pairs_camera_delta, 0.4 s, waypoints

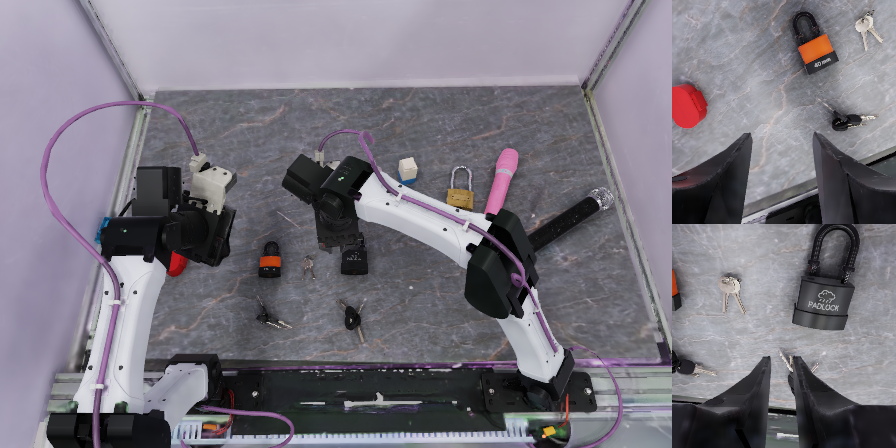R -1 39 962, -5 21 98, 99 -9 7, 16. L -215 35 885, 27 -6 96, 90 36 -23, 43. Camera 979, -3 -47 -88

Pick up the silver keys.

R: position x=-48 y=+32 z=+33 rotation rx=+10.2 ry=-5.2 rz=-12.3 grip=-1 | L: rotation rx=+0.0 ry=+0.1 rz=+0.1 grip=-1
